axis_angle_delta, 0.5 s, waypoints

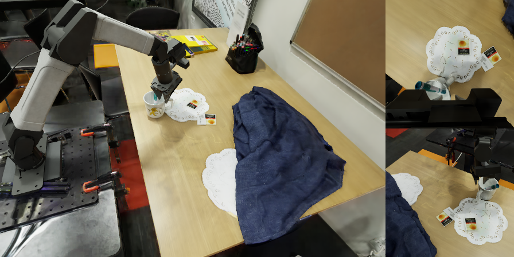R 444 184 101, 26 25 -93, 55 -83 -7, 34. Camera 264 -476 650, 31 62 -72, 93 -37 9

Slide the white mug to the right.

position: -0.2 -0.2 -1.8; rotation: -0.61 0.57 0.55 1.0; gripper: 3.4
